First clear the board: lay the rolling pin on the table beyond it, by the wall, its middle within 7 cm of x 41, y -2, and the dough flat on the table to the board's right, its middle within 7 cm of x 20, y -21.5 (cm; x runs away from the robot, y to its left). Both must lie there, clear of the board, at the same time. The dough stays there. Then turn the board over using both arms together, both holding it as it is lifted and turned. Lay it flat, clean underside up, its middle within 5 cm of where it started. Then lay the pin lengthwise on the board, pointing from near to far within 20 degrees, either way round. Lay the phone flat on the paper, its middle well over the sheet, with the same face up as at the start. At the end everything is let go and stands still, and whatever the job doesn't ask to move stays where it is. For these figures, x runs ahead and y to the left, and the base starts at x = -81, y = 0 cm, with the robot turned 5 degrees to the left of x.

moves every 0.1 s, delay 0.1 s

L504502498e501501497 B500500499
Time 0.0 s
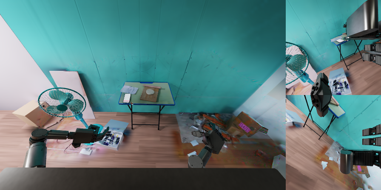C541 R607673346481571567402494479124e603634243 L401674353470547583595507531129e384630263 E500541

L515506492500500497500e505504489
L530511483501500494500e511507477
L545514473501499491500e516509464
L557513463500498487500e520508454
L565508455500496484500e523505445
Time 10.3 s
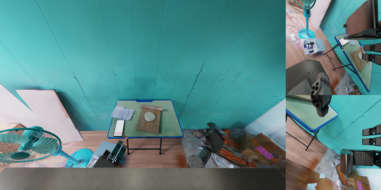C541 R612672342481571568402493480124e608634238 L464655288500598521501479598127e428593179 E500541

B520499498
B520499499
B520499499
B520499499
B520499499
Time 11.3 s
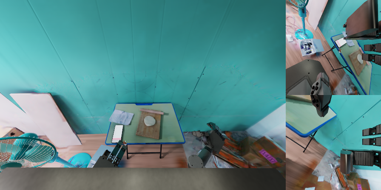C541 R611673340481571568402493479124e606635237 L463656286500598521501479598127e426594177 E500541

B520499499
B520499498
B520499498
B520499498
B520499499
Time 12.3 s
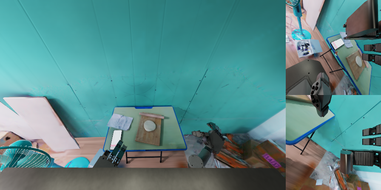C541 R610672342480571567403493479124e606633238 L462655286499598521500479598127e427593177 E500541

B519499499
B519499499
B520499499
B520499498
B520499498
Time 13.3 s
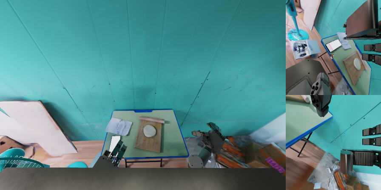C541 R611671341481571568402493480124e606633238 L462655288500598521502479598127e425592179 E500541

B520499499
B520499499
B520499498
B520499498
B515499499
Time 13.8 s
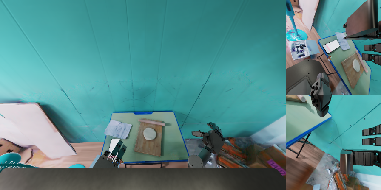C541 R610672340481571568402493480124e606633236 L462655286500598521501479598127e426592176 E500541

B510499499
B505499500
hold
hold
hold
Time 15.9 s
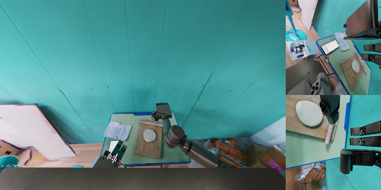C541 R535654371494599514451509413049e590622268 L465650287500598521501479598127e429588178 E500541

R478495508496494497500
R495499501e494499500
Re497502496
hold
hold
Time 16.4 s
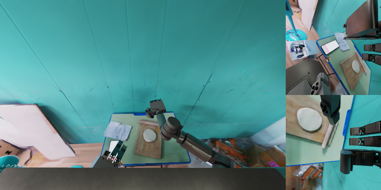C541 R525652375498600507459506409044e584617275 L465650287500598521501479598127e429588178 E500541

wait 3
R500507500e500507499 L500507500e500507500
R500514500e500514499 L500514501e500514500
R500517500e500518500 L500517500e500518500
R500518500e500518500 L499517500e500517500
R500518500e500518500 L500518500e500518500
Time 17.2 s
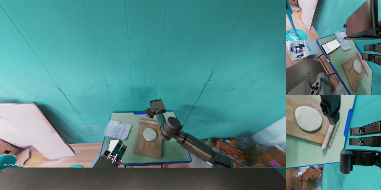C541 R523655373498600508459506409044e582621273 L463654286500598521501479598127e426592177 E500541

R500517500e500518500 L500518500e500518500
R500518500e500518500 L500518500e500518500
R500518500e500517500 L500517500e500517500
R500518500e500517500 L500517500e500517500
R500517500e500518500 L500518500e500518500
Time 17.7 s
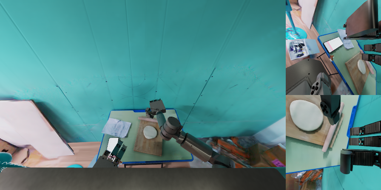C541 R523656378498600508461506408044e583622279 L464656290500598521499479598127e430593180 E500541

R500517500e500518500 L500518500e500518500
R500518500e500518500 L500518500e500517500
R500518500e500518500 L500517500e500517500
R500512500e500512500 L500511500e500511500
R500506500e500506500 L500506500e500506500
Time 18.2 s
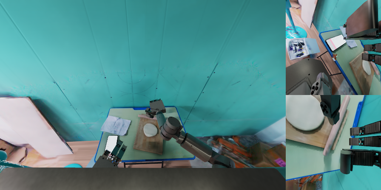C541 R523656373499600508460506409044e582621273 L463655286500598521500479598127e428592177 E500541

R500502500e500503500 L500503500e500503500
R500502500e501504500 L500503500e500503500
R500503500e501505500 L500503500e500504499
R500503500e501506500 L500503500e500504499
R500504500e501504500 L500504500e500504500
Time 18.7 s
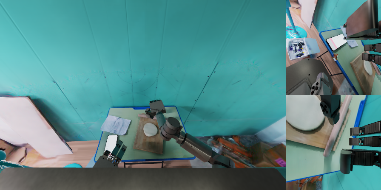C541 R523656373499600507460506409044e582621273 L463655286500598521501479598127e428592177 E500541

R500503500e500503500 L500503500e500503500
R500502500e500504500 L500502500e500503499
R500502500e501505500 L500502500e501503499
R500503500e501506501 L500503500e501504499
R500504500e501505500 L500504500e500504500
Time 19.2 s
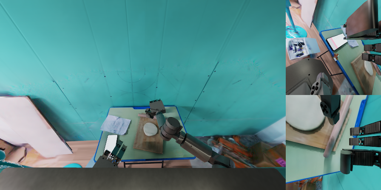C542 R524660368499600507459506409044e583625268 L464659282500598521501479598127e428596173 E500541

R500503500e500504500 L500503500e500503500
R500503500e500504500 L500503499e500503499
R500502501e501505500 L500503500e500503499
R500502500e501506501 L500503500e500504499
R500503500e501505500 L500503500e500503500
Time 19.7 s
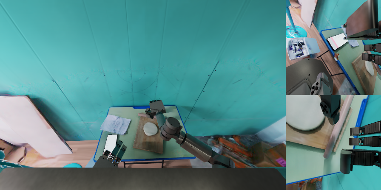C542 R524660369499600508459507409044e583625268 L464659282500598521501479598127e428596173 E500541

Re500502500 Le500501500
Re501502500 Le500501500
Re501502500 Le500501499
Re501502500 Le500501499
Re501502500 Le500501500
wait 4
R501515501
R502529503501499500500
R502526502
R501519501
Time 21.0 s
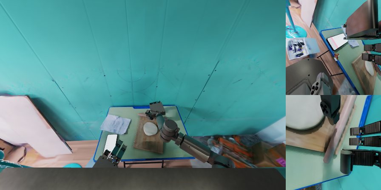C541 R523662378498600508461507408044e582619278 L464653289500598522500478598127e429591180 E500541

R500512501500500500479
R500508501500500500478
R500505501500500500480
R500503500500500500477
R500502500500500500485
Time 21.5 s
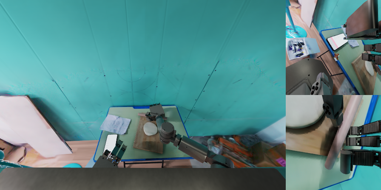C541 R523666378497600509461507408024e581619278 L464653289500598522500478598128e429591180 E500541

R500501500500500500485
R500501500500500500485
hold
R501491502
R503481505500499500490
R512485524500492500490
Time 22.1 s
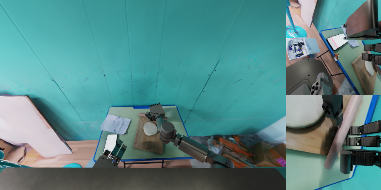C541 R523665378498600508462507408024e582618279 L464653289500598522500478598128e429591180 E500541

R522492542500487500490
R524500544500487500490
R522509540500488500490
R513517522501493499490
R505525506501498498490
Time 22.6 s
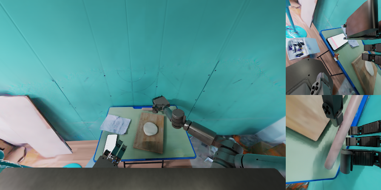C541 R533664397495600507480506402024e592612291 L464653289500598522500478598128e429591180 E500541

R500518501
R499508501
R500504500500499499514
R500500500500500499506
R500498500500500500524
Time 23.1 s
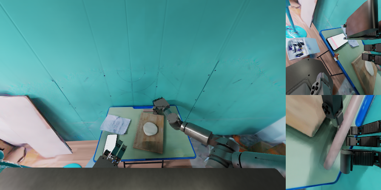C541 R533671398496600508482507402024e588610292 L464653289500598522500478598128e429591180 E500541

R500495500500500501523
R500498500500500500508
hold
hold
hold
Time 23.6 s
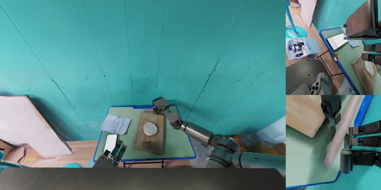C541 R533669398496600508482507402036e590610291 L464653289500598522500478598128e428592180 E500541

R500487499 L505502506498503500490
R500474498 L510503512496507501490
R491470482498491506500 L511503516495509502496
R485470468497482508500 L512503518495510502494
R481481454497474509500 L515504520495512503496
R479492446496468509500 L516504523494513503494
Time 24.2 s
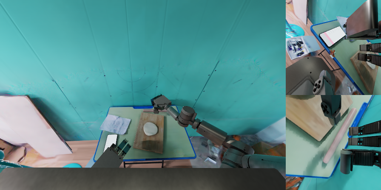C541 R529656388489599505501505400037e605612291 L470655296502599511514489598105e418602187 E500541

R479495445496466504511 L515504524494513503495
R477498443496466499511 L514504525495512504494
R478500445496467493523 L513503524496512504494
R479500447497468489520 L510503524498511504494
R483500456498473489520 L507504522498510504496e460495599
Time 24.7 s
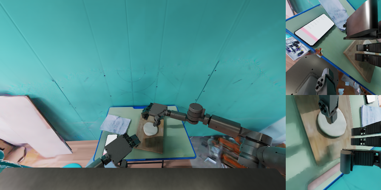C541 R517654360489599489555497417057e620602297 L480656305503600497536502593088e386624220 E500541

R485501465498478490514 L509502517496509502500e481489575
R492501482499488495506e489496505 L505500511498504501500
R498499497501497499500e497506497 L501499503
R501502500
hold
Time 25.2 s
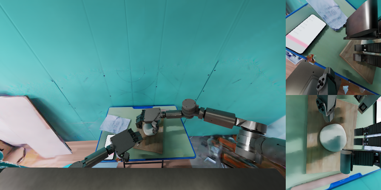C541 R511654345506599485577486438076e615593305 L483658312498600494546507589077e375622250 E500541

hold
hold
R499511500 L500512500
R497521500 L499522499501500501500
R498520499 L499519498
R499514499e490518490 L500513498
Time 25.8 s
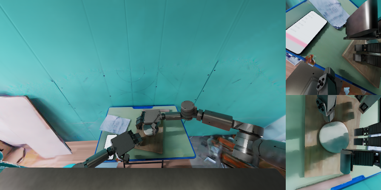C541 R511659345506599486577486438076e613597303 L482663312497600494546507589077e379624244 E500541

R504508499e497515490 L500508499
R510504498 L500505500
R514502497 L500503500
R517501498
R520501498 L500502499
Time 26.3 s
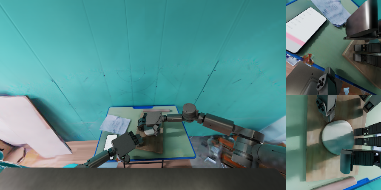C541 R515662344506599486577487438078e615602299 L483665312498600496546505588076e383626238 E500541

R521501498e513509489
R521501498e512510488
R521501498
R521501497
R520500497
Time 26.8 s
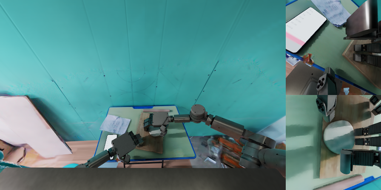C541 R525662343505599486578487438079e623604295 L483665312498600496546505589076e383626238 E500541

R520501497 L499502500
R521501498
R521501498
R521501497e510503491
R521501497
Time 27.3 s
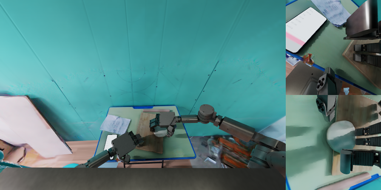C541 R536661342505599486577487438081e630604291 L483665312498600496546505588076e383626238 E500541

R521502497
R521501497
R521501497
R510492499499501500512 L499497500
R499481501499503500512 L499493500
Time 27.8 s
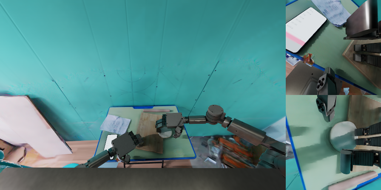C541 R547661341505599485577487438083e637603286 L483665312497600495546505588076e383626238 E500541

R500486502502516499513 L499491503501500499500
R503494503504528499510 L500489505502501498500
R507498505505530499512 L500488508504501497500
R508502504504531499509 L500488510505501496500
R509502503500535501510 L499494519508501492489
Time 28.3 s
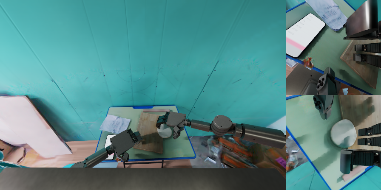C541 R548656343501600491548491413102e648594285 L482660315500600499547501588077e383626239 E500541

R507505498499533501508 L500500527512502489489
R505505500502531500510 L500502524511501487500
R504504500502531501508e465557464 L501500523510501488495
R503502501502526501508e461553462 L501499521509502490489
R501503499501522501506 L501499520509502491500
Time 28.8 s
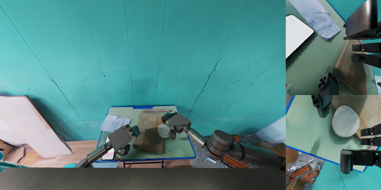C541 R552658344497600495491494401117e640611274 L482660327518596520548474584059e401629230 E500541

R500502499501511501500 L501499511505501495500
L500498503
Re498503496
Re497503497
hold
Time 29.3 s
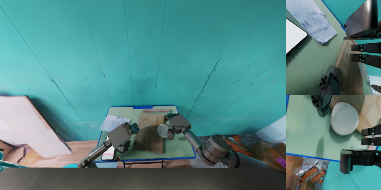C541 R552659344496600497477496403120e632620267 L482659332523594526547466581055e404629235 E500541

hold
hold
hold
R495499499499491500495 L501500492496499503507
R490499499498481500495 L501500484493499506507
R488498499497473500488 L501500481492499507508
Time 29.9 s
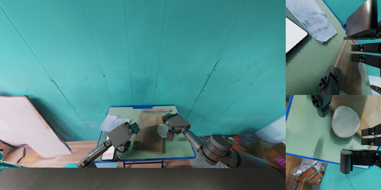C541 R550658343495600495487494401118e634617270 L482658330522595522547470583057e402629233 E500541

R486496499497467499490e529460530 L500501482492498508506
R486495500497466500492e520457534 L500500483492498508508
R485496498496466501490 L501499482492499508507
R485495499497466500492 L500500483492499508508
R485495501497466500491 L499500483492498508506
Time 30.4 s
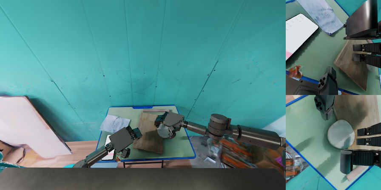C541 R542657342500599487547488412091e644596288 L483658319508600505547492588069e392627232 E500541

R487495501498472499494 L499499484493499508508
R491498501500475498495 L500498485494499508506
R494498501499488500500e484508506 L500497493498500505500
R497498500e497509497 L496500503
hold
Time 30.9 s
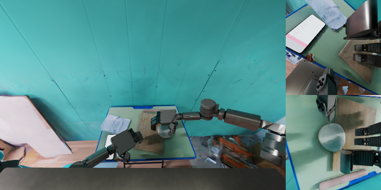C541 R536655342506598484577485438079e635589299 L484657312498600494546506589077e374620256 E500541

hold
hold
R499511499501499501500 L498512500
R499521497 L496524499
R499519497 L496521500
R499515498e492520490 L498516497
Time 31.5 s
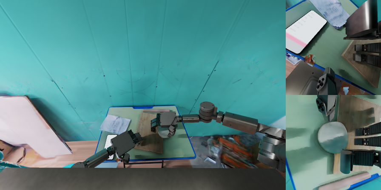C541 R536661341506599485578486438079e634594297 L482663312497600494546506589078e377624246 E500541

R505508498e498516489 L500510496
R510503498 L501506498
R514501498 L500504499e501501499
R518501498 L500502499e497500503
R516501498e507506490
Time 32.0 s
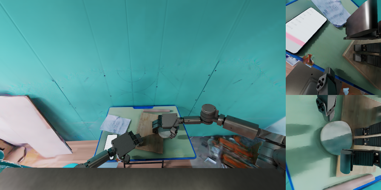C541 R539662341505599486578487439079e634598293 L483665313498600496546505589077e385627235 E500541

R512501498e504507491 L500502499
R512502499 L500502499
R511501499 L499502499
R504491499500501500511 L499498499
R497480501501503500512 L499494500
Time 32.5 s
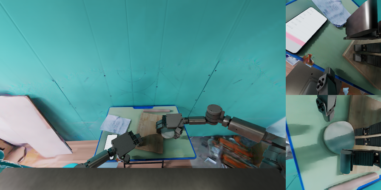C541 R547662340505599485577487438083e639599289 L483665312498600495546505589077e385626235 E500541

R500485503502515500513 L499491503501501500500
R504493503503527500510 L499489506503501499500
R506498503504531500513e523481494 L500489508504501497500e516506477
R507500503503531500510 L500487510505501496500
R507502503503531500510 L500493517508501492489
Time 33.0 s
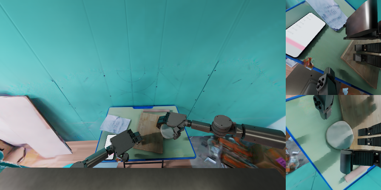C541 R547657341501599488552489415101e649593286 L482662314499600498547502588078e383626237 E500541

R505504500501531501508 L500499526512502488489
R504504500501531501510 L501501525510501486496
R504503501502531501508 L502499524510501488495
R503502501502526501508e462552461 L501498522509502490500
R502502500501521501506e460546458 L501498520509502491496
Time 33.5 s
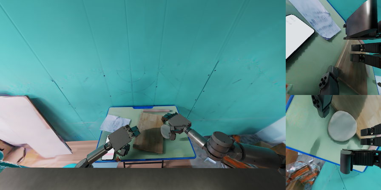C541 R552658344497600496492496400117e641610275 L482660327518596520548474584058e403629229 E500541

R499502498500511502500 L501499511505501495500
R497501497 L501499503
hold
hold
hold
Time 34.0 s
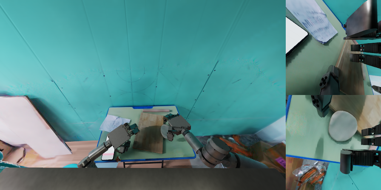C541 R551659343495600497478496403120e631621265 L481660332523594526547466581053e406629234 E500541

hold
R501513503499501499500
R503526505
R502523503e490511481
R500518501e488513477
R498509499500500500477
R499503499500500500478
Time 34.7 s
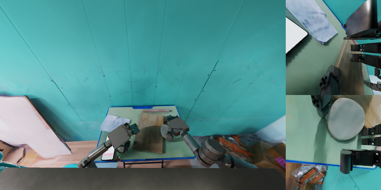C541 R553667345495600497477496403112e628624259 L482660332523594526547466581053e406629234 E500541

R500501500500500500506
hold
hold
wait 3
R500501500500500500485
R500501499500500500485
